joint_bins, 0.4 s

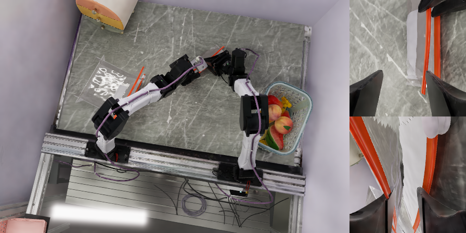R joints 12 130 78 12 -30 68, 502 -80 25, 55 63 -55, -36 -42 -83, 32. L joints -39 108 75 -5 -11 18, 421 16 114, 72 -35 -60, -63 -70 -34, 60. Camera -52 -11 1371, 19 3 -98, 17 -99 0

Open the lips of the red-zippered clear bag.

130 127 133 123 130 132 183 128 128 128 128 128 128 168
